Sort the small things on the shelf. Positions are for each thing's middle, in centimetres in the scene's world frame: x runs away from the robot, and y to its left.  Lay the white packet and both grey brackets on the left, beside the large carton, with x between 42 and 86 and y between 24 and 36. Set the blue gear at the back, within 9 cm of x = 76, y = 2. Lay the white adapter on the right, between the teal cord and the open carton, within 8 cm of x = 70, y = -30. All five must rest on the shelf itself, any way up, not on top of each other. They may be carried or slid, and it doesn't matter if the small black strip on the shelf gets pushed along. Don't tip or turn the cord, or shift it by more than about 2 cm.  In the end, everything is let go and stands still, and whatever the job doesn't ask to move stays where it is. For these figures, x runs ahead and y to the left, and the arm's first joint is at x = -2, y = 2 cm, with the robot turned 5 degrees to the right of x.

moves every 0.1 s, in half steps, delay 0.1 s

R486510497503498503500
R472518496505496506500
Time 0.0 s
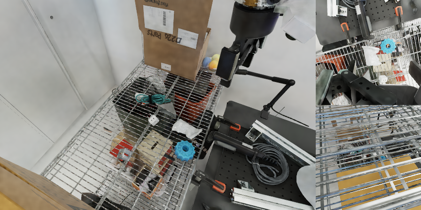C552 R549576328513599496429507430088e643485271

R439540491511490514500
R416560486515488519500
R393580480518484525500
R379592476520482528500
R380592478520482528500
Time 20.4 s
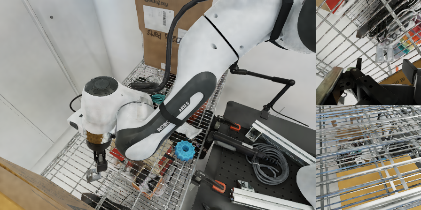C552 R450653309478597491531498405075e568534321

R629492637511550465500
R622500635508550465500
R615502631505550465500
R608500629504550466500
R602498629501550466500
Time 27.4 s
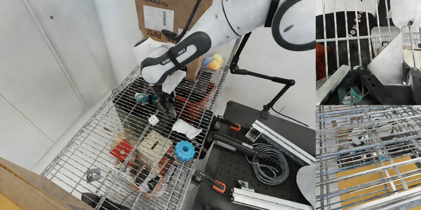C552 R518671375538589475446500416054e578542338

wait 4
R500482500
R500466500
R497430497
R497396491
R483380453497516497490
R467374413496530496490
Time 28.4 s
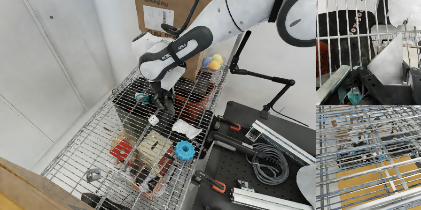C552 R516664376537590477445500416054e578539336

R451404375496540496490
R442436354496544496490
R437464342496546496490
R433482344497548497490
R428490351499548499490
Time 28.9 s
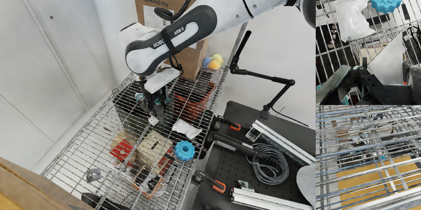C552 R503651353530590467426500433054e577529329

R427492355499548499490
R425490356497548500490
R424488358497550500490
R422486359499550501490
R422486359500550500490
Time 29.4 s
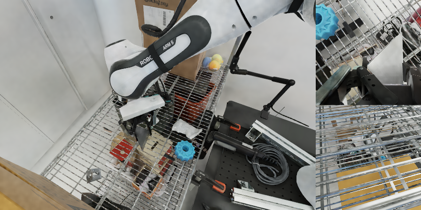C552 R486651324519589459409500458054e572527322

R422488359500548500490
R422490359499548499490
R425510365497548500490
R426530372497548500490
R445558406497540500490
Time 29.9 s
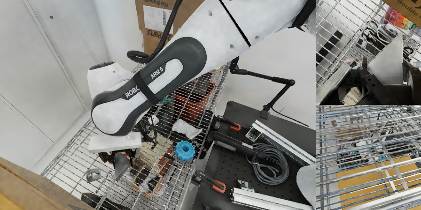C552 R471652297505590456401500488054e567527312

R462584439497532500490
R478586477497520500490
R487580498497512500490
R488558508497508500490
R483540508
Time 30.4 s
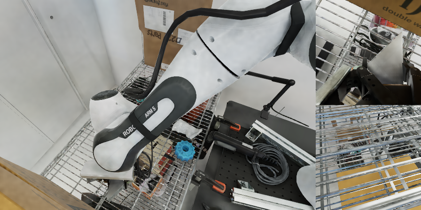C552 R467666286499590456400500503054e562533308

R480524505
R477518502
R479514501
R479512501
R480510502
